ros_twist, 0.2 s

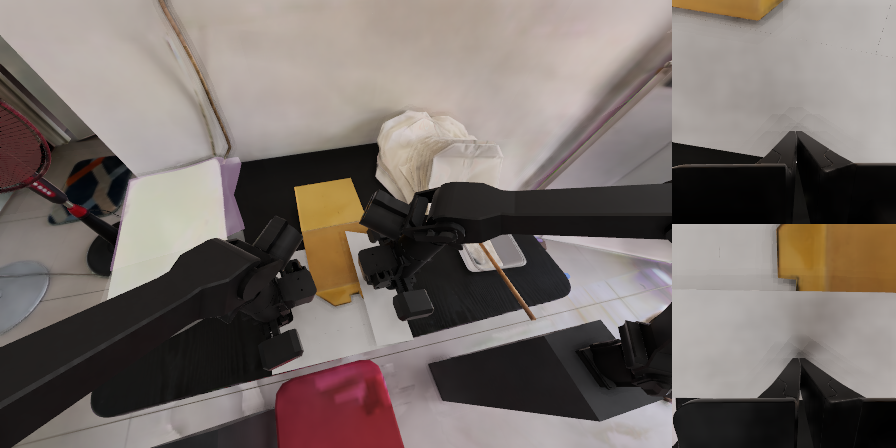R 237 -22 45, -1 25 -97, 100 1 -1, 0. L 223 194 35, 2 -8 -100, -99 -17 -1, 0. Camera 84 117 530, 54 -13 -83, -23 -97 1

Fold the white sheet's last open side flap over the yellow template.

right_twist: {linear: {x: 0.001, y: 0.009, z: -0.028}, angular: {x: -0.06, y: 0.01, z: -0.02}}
right_gripper: {position: 0.000}
left_twist: {linear: {x: 0.009, y: 0.046, z: -0.006}, angular: {x: 0.12, y: 0.04, z: -0.15}}
left_gripper: {position: 0.000}
